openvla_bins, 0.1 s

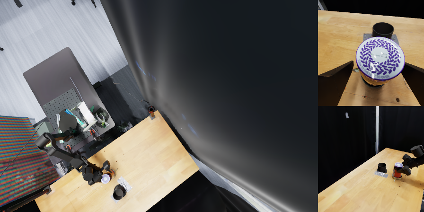R -390 524 1088, 55 65 52, -70 70 -13, 86. Camera 1264, 0 -18 -98

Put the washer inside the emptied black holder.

118 118 121 129 127 128 254
